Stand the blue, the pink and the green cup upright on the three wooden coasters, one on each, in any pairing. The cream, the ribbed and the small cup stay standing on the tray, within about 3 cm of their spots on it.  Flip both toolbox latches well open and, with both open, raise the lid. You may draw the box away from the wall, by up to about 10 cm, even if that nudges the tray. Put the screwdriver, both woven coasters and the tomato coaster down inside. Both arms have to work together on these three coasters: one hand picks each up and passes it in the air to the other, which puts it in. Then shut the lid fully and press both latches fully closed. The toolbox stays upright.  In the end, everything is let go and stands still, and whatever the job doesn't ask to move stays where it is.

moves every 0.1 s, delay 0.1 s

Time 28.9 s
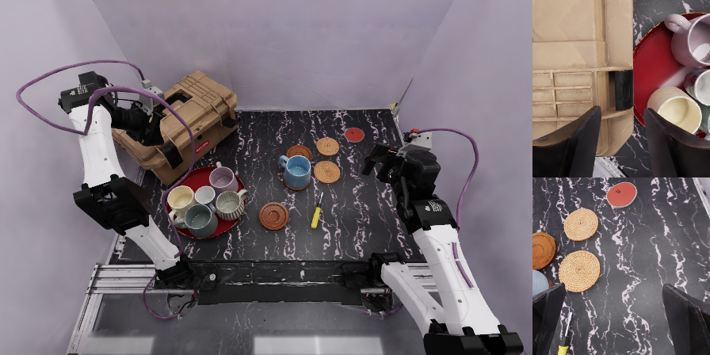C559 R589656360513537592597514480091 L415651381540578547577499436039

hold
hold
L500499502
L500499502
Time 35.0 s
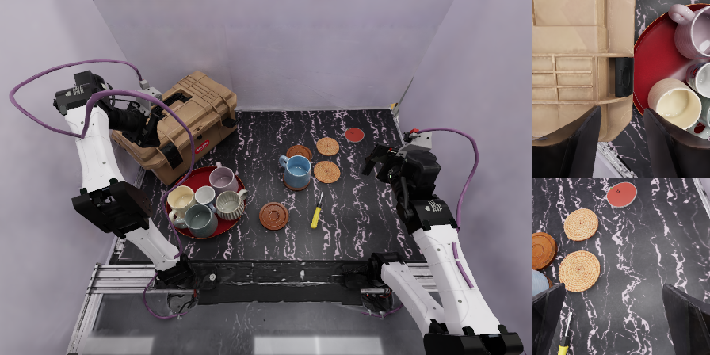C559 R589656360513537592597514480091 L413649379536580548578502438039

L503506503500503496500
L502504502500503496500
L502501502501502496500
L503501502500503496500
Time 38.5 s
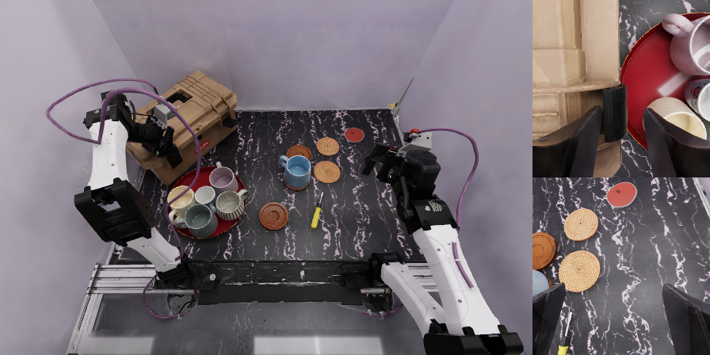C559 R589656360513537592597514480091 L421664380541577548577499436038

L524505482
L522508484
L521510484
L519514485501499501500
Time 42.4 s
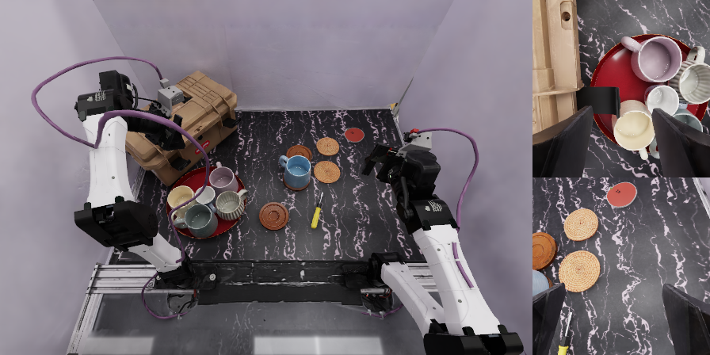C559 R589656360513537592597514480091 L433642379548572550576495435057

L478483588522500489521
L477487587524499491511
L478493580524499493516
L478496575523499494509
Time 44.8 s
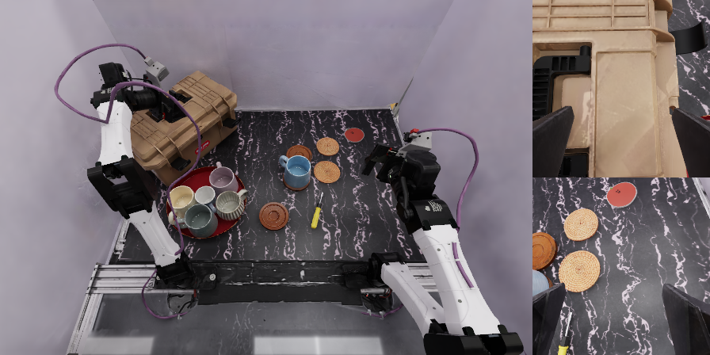C559 R589656360513537592597514480091 L424650416558546567577498436091

L501499498
L500500498
L500500498
L500500498
L500500498
L500500498
L499505501502500501500
L499510503504499501500
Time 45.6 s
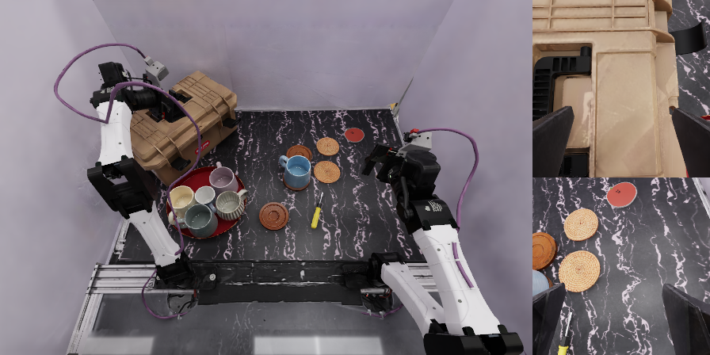C559 R589656360513537592597514480091 L424650416558547567577498436091

L499518503503499501500
L500522501503499501500
L500517500503499501500
L501514498502499501500
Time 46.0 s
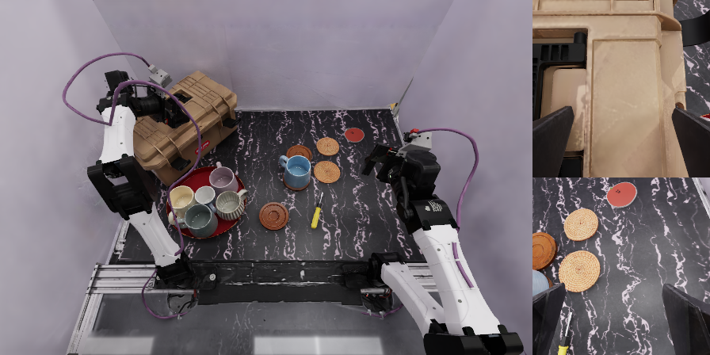C559 R589656360513537592597514480091 L423659416558548566577496436091

L501505498503500501500
L500499499503500501500
L500498499502500500486
L500498499502500500486
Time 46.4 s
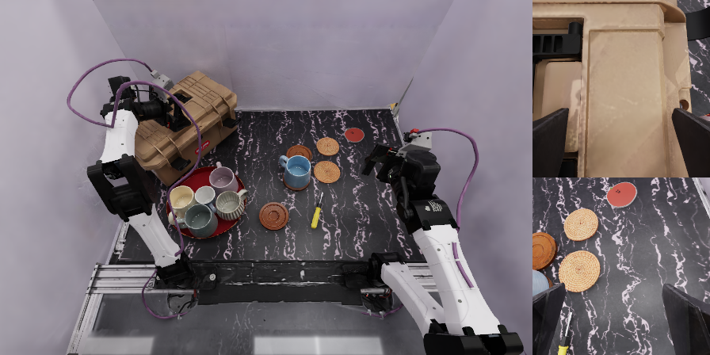C559 R589656360513537592597514480091 L423661415557548567577497436088

L501498499502500500490
L501498499
L501498499
L501498499
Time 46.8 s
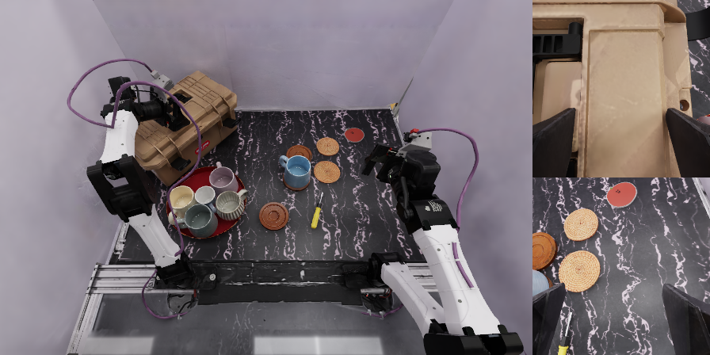C559 R589656360513537592597514480091 L423661415557547567577498436079

L501498499501500500484
L501498499500500500484
L501499499500500500485
hold
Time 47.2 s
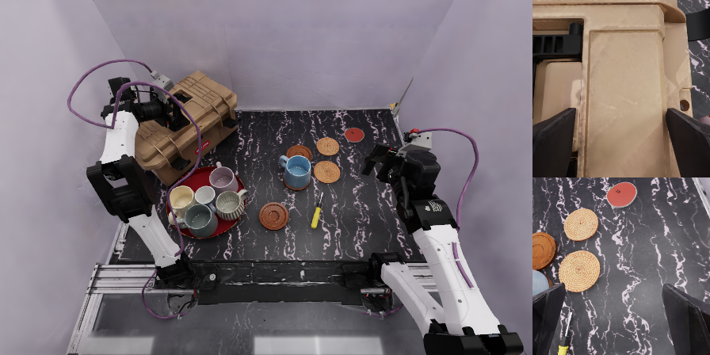C559 R589656360513537592597514480091 L423661415557547568577498436079

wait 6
R487498504501499506495 L506498494500501500490
R474496509502498511495 L513498489501503500490
R450494516502493518486 L520498483501504500490
R432490523503490523489 L526498479500506500490
R419483527505487527482 L532498477499509500490
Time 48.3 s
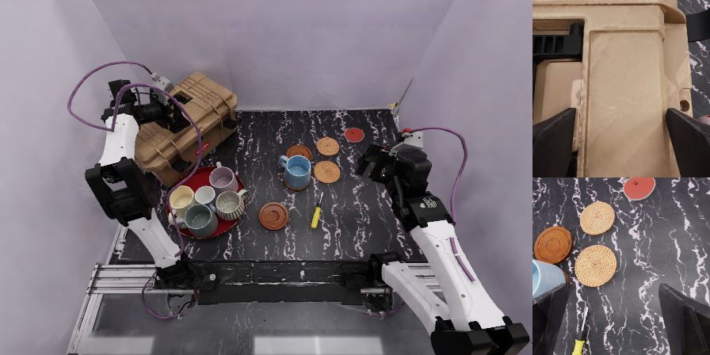C559 R577658363502540591596525488077 L425661412556546569578499437079

R413477529506486529488 L537497476499511499490
R411474529507486530481 L538494477496511493490
R409472528507485531488 L538491475492511487490
R407469527507484532481 L532483480489510481490
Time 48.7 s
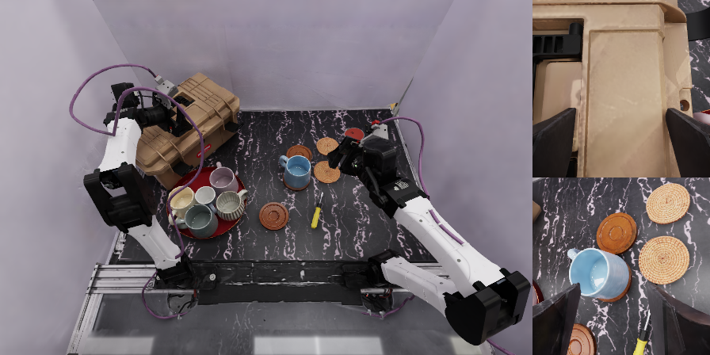C559 R551659370478540589589546501056 L427660410555547569577503436079

R406470526507483532488 L528475483487509474490
R406469525506482532481 L523467488486507470490
R406468523506481532488 L518464492485506466490
R406467522506481532481 L514463495486504465490
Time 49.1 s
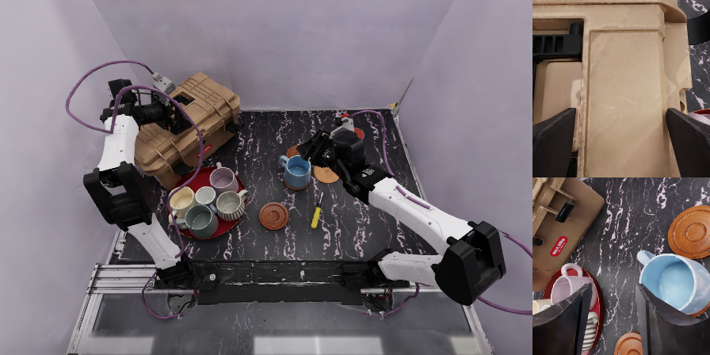C559 R525659378456533584574566513035 L426657410559546567577494436079

R406467520505481532488 L513461497487503465490
R406468518505480532481 L511460498489503468490
R408470517504480532488 L509459500491503470490
R412473518504482529486 L511466499493504474490
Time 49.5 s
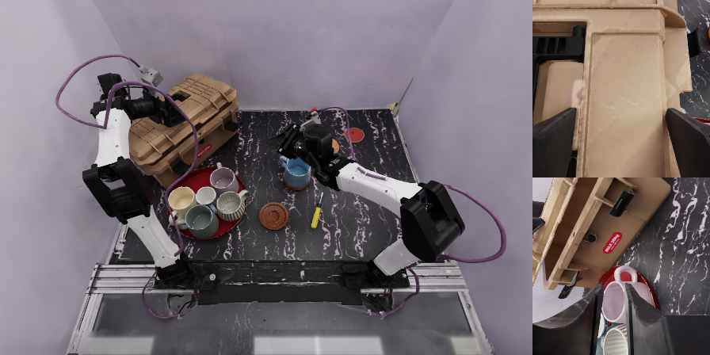C559 R498659385436520574552582523013 L423652412563540566577478439079

R415475518504483527493 L514473497494504479490
R428481519505487521490 L515478496495504482490
R439486520505490517500 L515479496495505483490
R457489517505494511500 L515480496495504483490
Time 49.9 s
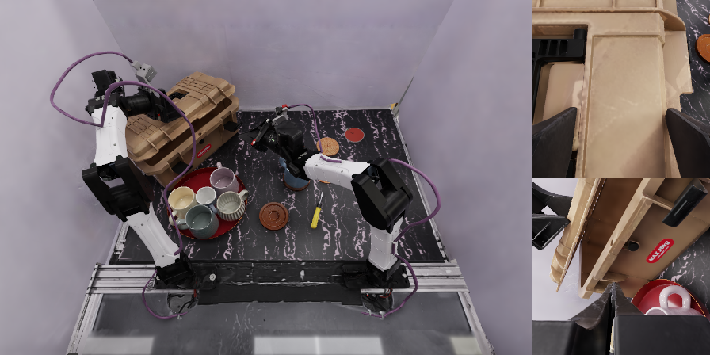C559 R475660393425507566533590528000 L423650413565538566576475440079

R468491515505496508500 L515480495495505483490
R480489506504497505500 L516482495496504484490
R487487500504498505500 L516484494496505486490
R492487496503498504500 L516486494497505487490
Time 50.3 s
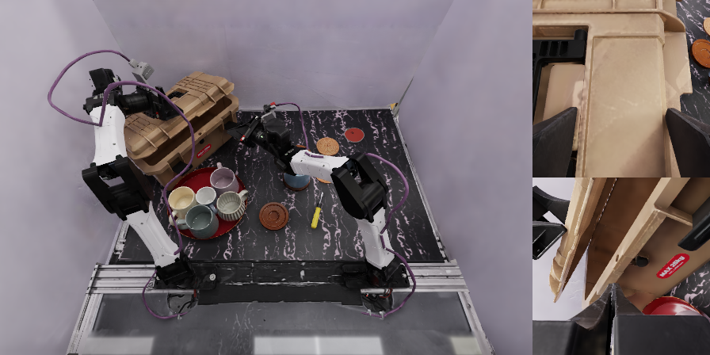C559 R469661398424503565529591530000 L422649413566536566575471441079

R493487496503498503500 L516487493497505488490
R494489496502498503500 L516489493498505489490
R494489496502498502500 L516491492498505490490
R494490497502498502500 L516492492498506491490
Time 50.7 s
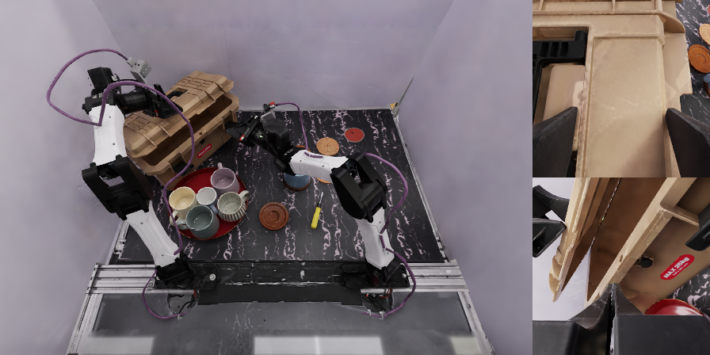C559 R468659398424501565527591531000 L422647414566535567575468442079

R495492497502498502500 L516493492498506492490
R498496499 L516494491498506493490
L516494491498506493490
R500504501 L516494491498506493490
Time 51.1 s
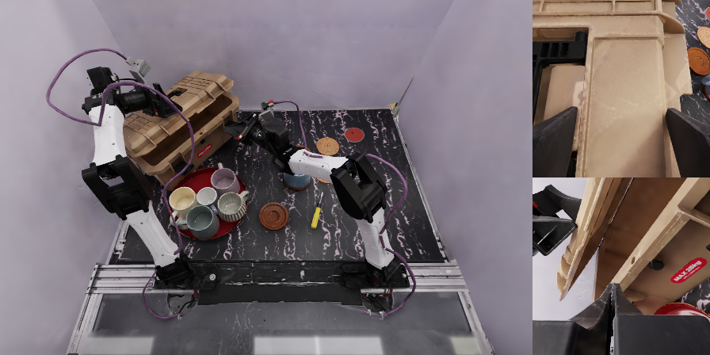C559 R467656397423498564525591533000 L422647414566534567575468443079

R501504501 L516494491498506493490
R501504501 L516494491498506493490
R501502501 L516494491498506493490
R501501501 L516494491498506493490
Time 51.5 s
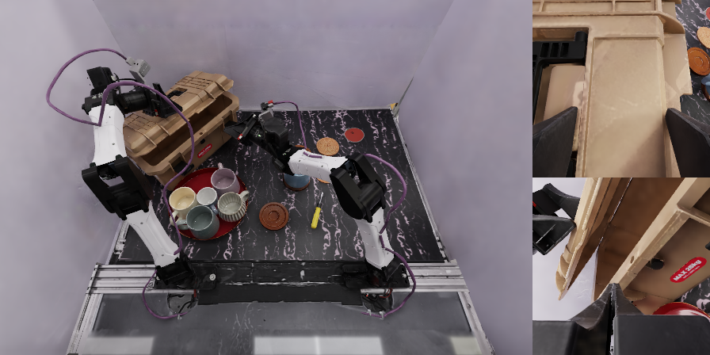C559 R467657397423498564525591533000 L422647414566534567575467443079

L516494491498506493490
L516494491498506493490
L516494491498506493490
L516494491498506493490
R495501505 L513495492498507493490
R488501509501500501500 L509496493497507492490
R478501517501499502500 L506495496498507493490
R472503521501499503500 L502496499499506494490
R467506523501498502500 L503498498500506495490
R466509522 L505500497501506497490
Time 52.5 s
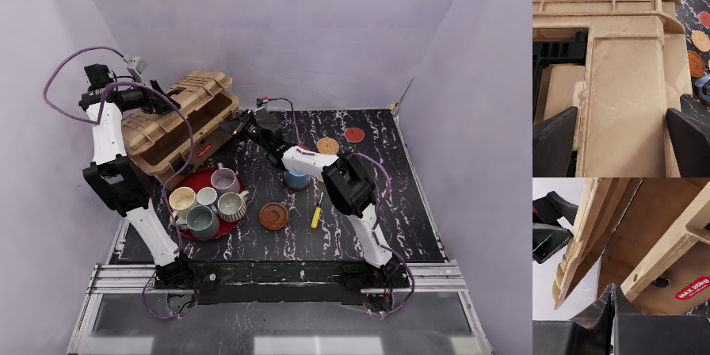C559 R460656405423492563521591537000 L421645415567534566574462444079

R466510519 L506502496502506498490
R468511518497499498500 L506502496502506498490
R472510514496499497500 L506502496502506498490
R475510512496499497500 L506502496502506498490
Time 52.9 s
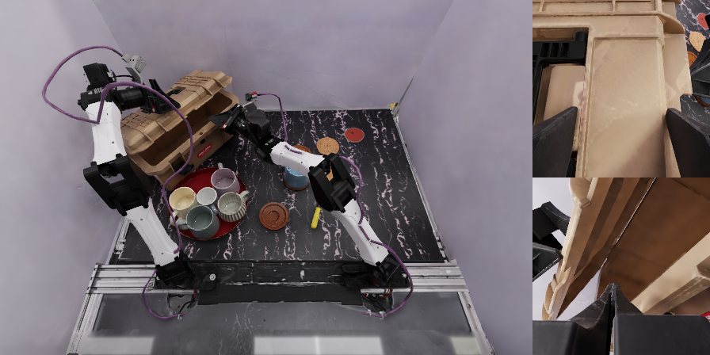C559 R450656412422489562518590539000 L421645415568534566573462444079

R482506508496499496500 L506502496502506498490
R487501505496499497500 L506502496502506498490
R492494500497499497500 L506502496502506498490
R495486497499499499500 L506502496502506498490
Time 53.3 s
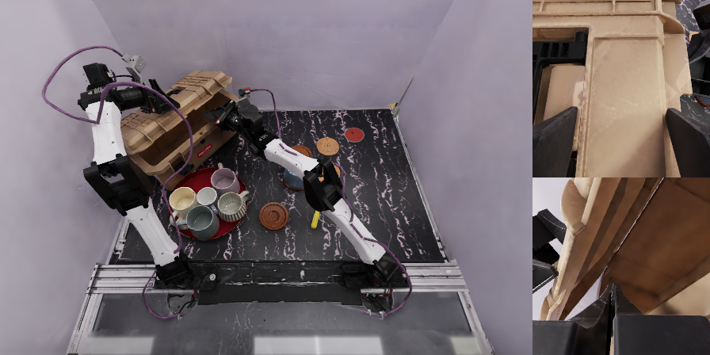C559 R446655415422489562518590539000 L421645415568533565573462443079

R496490496 L505502497502505498490
R496497496 L504501498502504498490
R496505497 L504501498501503498490
R496509497497500497500 L504501499501503498490
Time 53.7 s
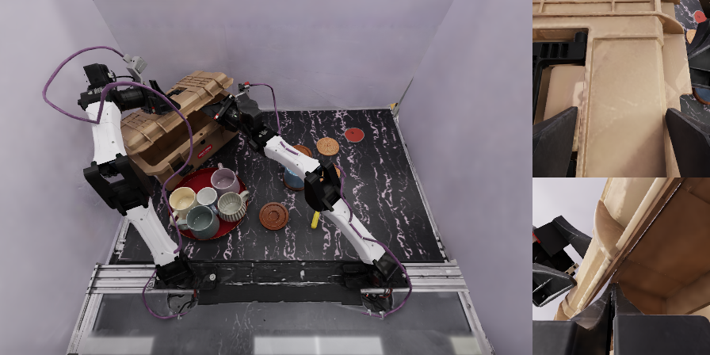C559 R446650415422487562517590540000 L422645414569533564572462442079

R496509497498500498500 L504501499501503498490
R496508497 L504501499501503498490
R496506497 L503501499501503498490
R497507498 L503501499501503498490
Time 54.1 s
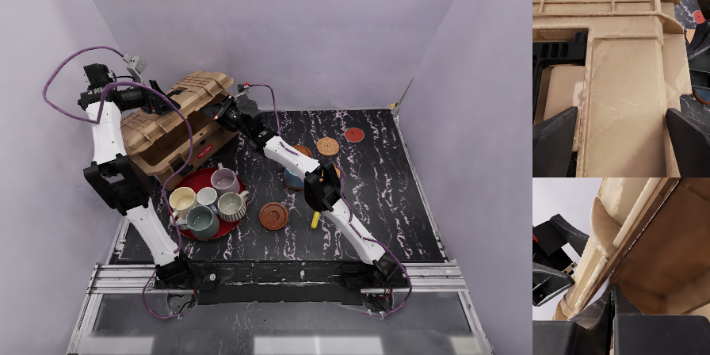C559 R445651414422488561517590539000 L422645414569533564572462441079

R499506500 L503500499501503498490
R500504501 L503500499501502498490
R501504502 L503500499501502498490
R501503502 L503500499501502498490
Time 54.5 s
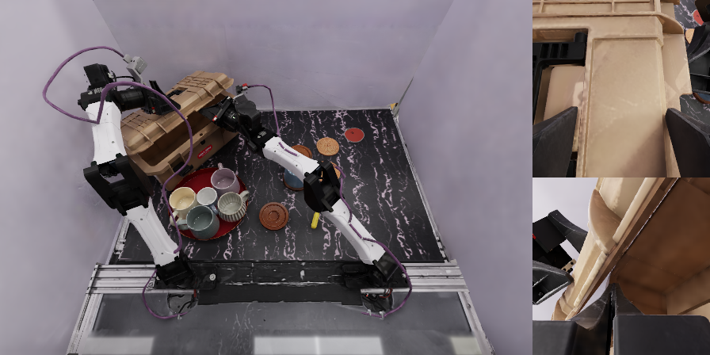C559 R445651414422489561517590539000 L422645414570532564571463441079

R501504502 L503500499500502498490
R501504502 L503500499
R501504502 L503500499
R501502502 L503500499
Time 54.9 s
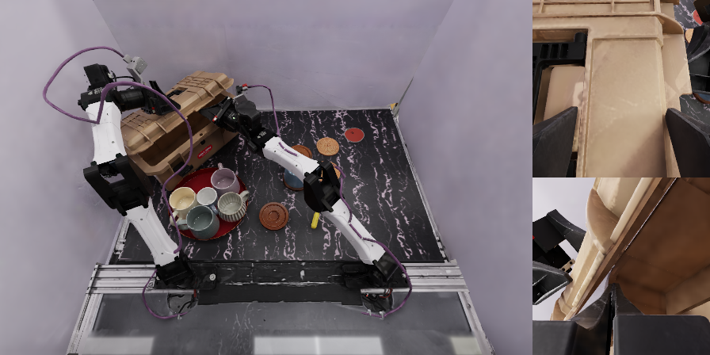C559 R445652414422490561518591538000 L422645414570532564571463441079

R501500502 L503500499
R501499502 L503500499
L503500499
R501497501 L503500499
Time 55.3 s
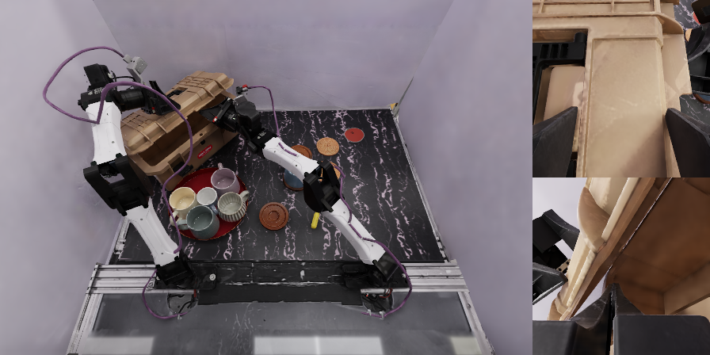C559 R445653414422490561518591538000 L422645414570532564571463441079

R501495500 L503500499
R501494500 L503500499
R501494500 L503500499
R501494500 L502500500500501499514
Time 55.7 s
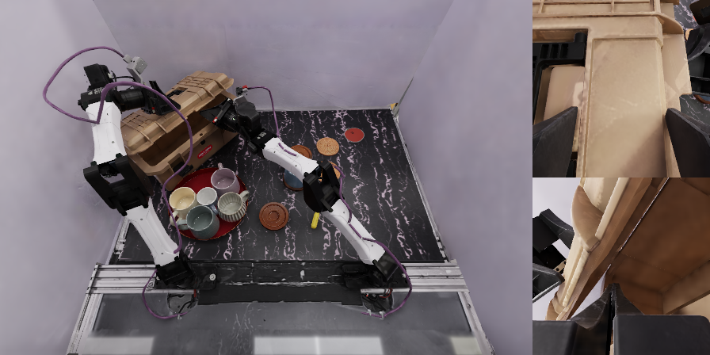C559 R445654414422491562519591538000 L422645414570532564571463441079

R501494500 L501500500
R501494499 L500500500500500500513
R501492499 L492498503500494507500
R501488499502500502500 L489496503500492509500
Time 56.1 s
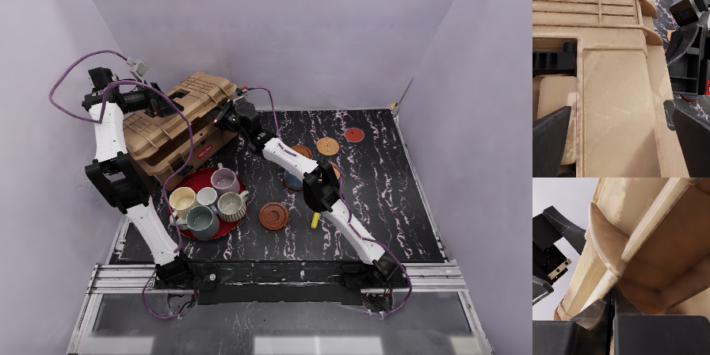C559 R444656414422493562520591536000 L425646413577526558563457436092

R501488499502500502500 L488496504500491509500
R501488499502500502500 L483490500498489509500
R501488499502500502500 L479484497495486509500
R501488499502500502500 L474479498495482511500
R501489499502500502500 L470475498494478512500
R501489499502500502500 L467468496493470515500
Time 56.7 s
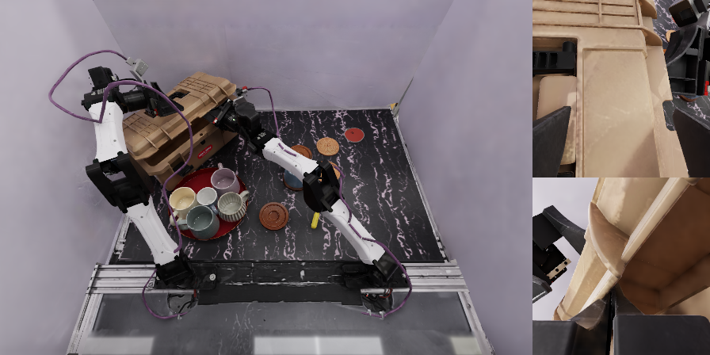C559 R444656414422493562520591536000 L424646413576528558564455438092

R500489498502499502500 L465462494493464517500
R501489499 L466454491495461519500
R501489499 L466448488499459521500
R500490498 L473441483505459521487
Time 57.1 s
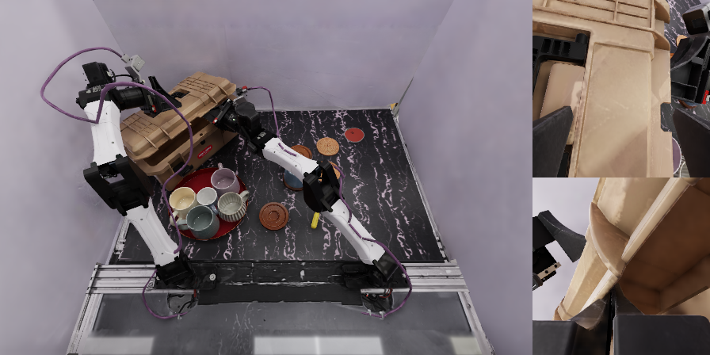C559 R445655414422492562520591537000 L422641411565536567575452454092

R499493498 L477440483509457523487
R499494498 L480440481514453525475
R500495498 L478437479517448526483
R500498499 L477443475520445525473
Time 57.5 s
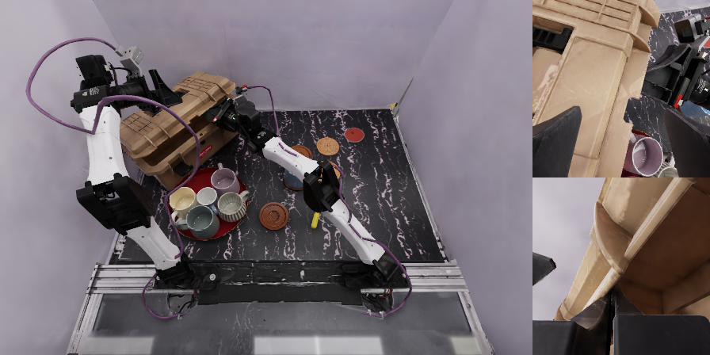C559 R445653414422491562519591537000 L430631401547541578587462468064

L474444473522443524484
L471455472524443522476
L470463470524442520486
L472473469525444518478
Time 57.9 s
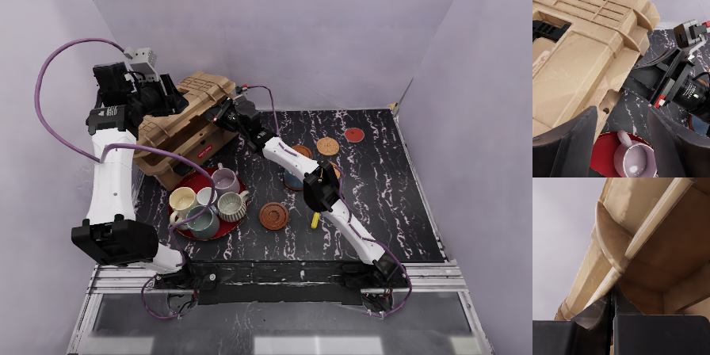C559 R445653414422491562519591537000 L438626393524539589596478484036

L474477465527444516487
L473485466528447514484
L473493467530448511492
L471510467530449509487
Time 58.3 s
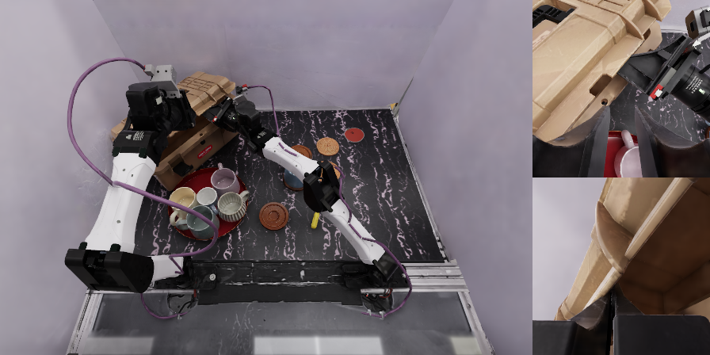C559 R445653414422491562519591537000 L446633387506535593599489497018

L470524467530449507492
L470530470529452505492
L470531472527455504500
L464520481527459502493
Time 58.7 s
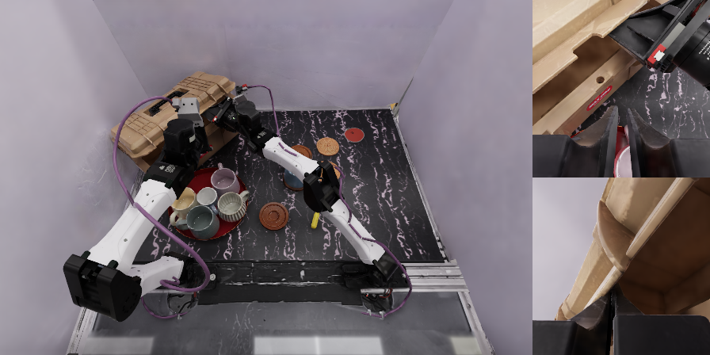C559 R445652414422490561518591538000 L452654381492529595600499508004

L457504491526463501500
L445484503525466500500
L440473511522468500500
L443468507519470499500
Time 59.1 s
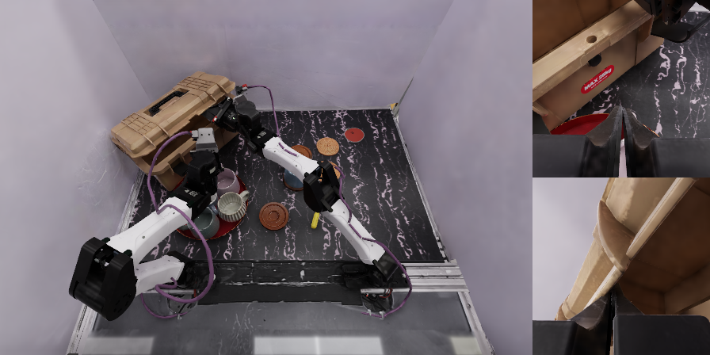C559 R445652414422490561518591538000 L452668380485521597599503515000

L448466502516472499500
L456464497514475499500
L459465495513475499500
L458467495512475499500
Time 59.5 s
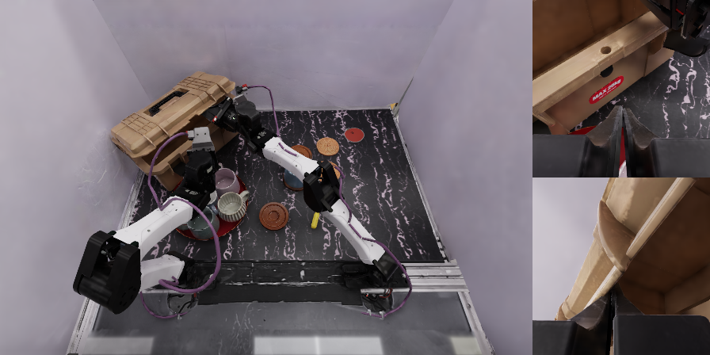C559 R444652414422490561518591538000 L449667382482518597598502518000

L458467495512475499500
L459469494511476499500
L463473493510477499500
L469478492507479500500
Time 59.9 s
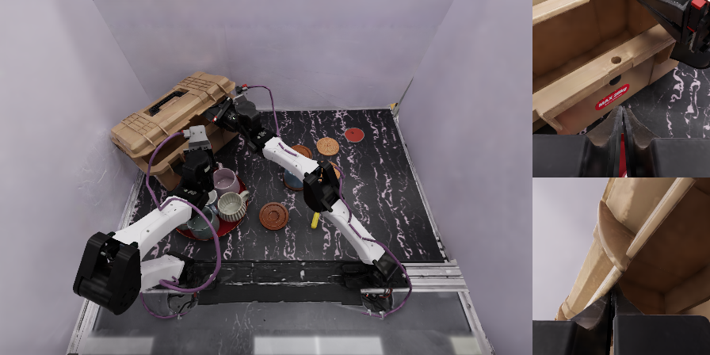C559 R444652414422490561518591538000 L446663382477512596597499523000

L473486493505481500500
L477493494502484501500
L481496494501487501500
L484499495500489501500
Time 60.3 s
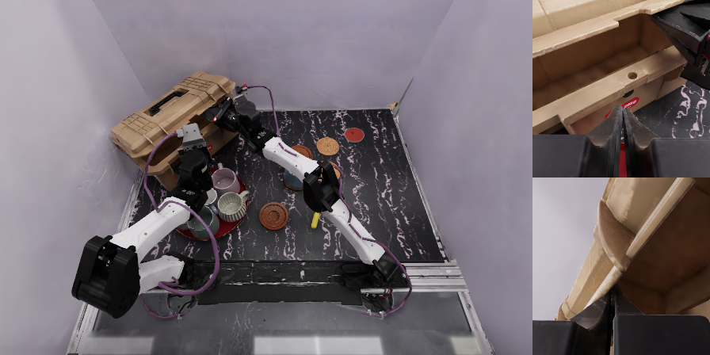C559 R444652414422490561518591538000 L442659382469508595595497531000

L487500496499491501500
L490501496499493501500
L493502497499495501500
L496505498498497501500
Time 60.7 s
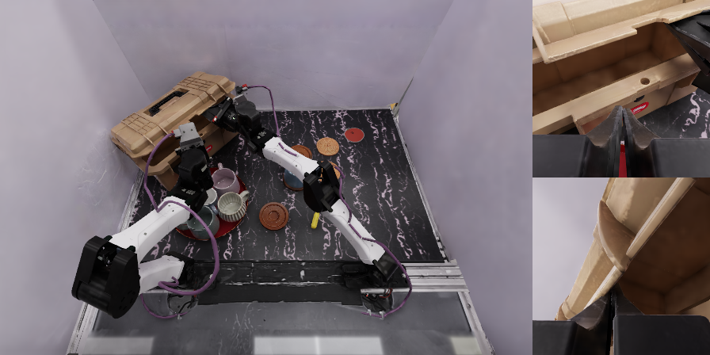C559 R444652414422490561518591538000 L439658381462507592592497538000

L499505499
L501505500
L502505500
L502505500
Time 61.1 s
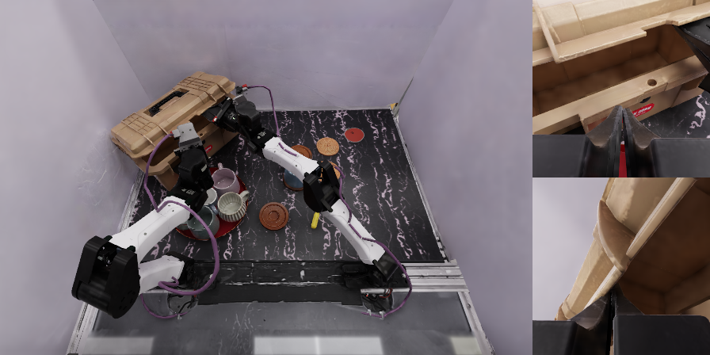C559 R444653414421490561518591538000 L438658380460507591592498540000

L502505500
L501504500
L501503501
L501502500
L502501501
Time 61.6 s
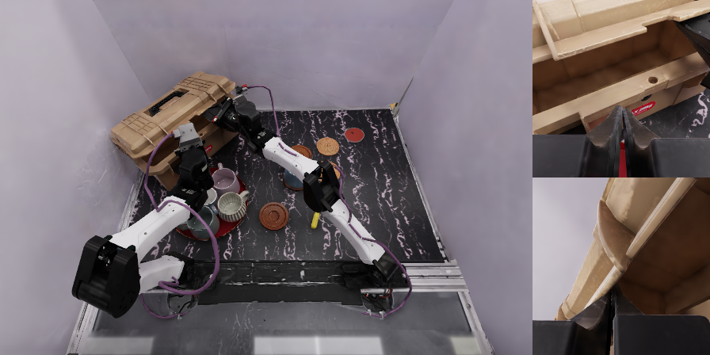C559 R444653414421490561518591538000 L438659380460508591592499540000

hold
hold
hold
hold
hold
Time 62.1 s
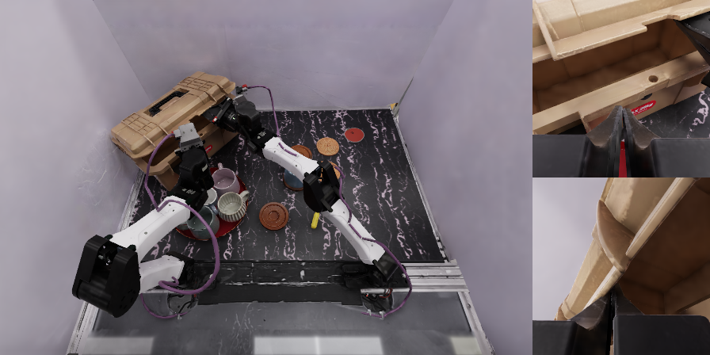C559 R444653414421490561518591538000 L438659380460508591592499540000

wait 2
L497499508501503499500
L493498516502506499500
L486498523502506500500
L480495527503505500500
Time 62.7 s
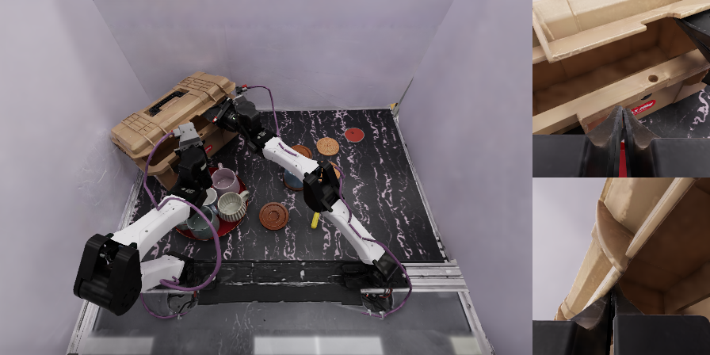C559 R444653414421491561518591538000 L436662383462510592592500538000

L480491527503504500500
L480488526504504500500
L484484520502503500500
L488480514501502500500
